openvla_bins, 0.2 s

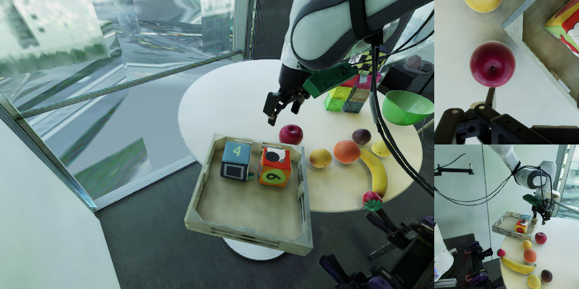R 189 -75 605, 0 68 73, -83 41 -39, 88. Camera 518, 0 -69 -72

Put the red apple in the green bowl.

137 125 133 128 137 137 255
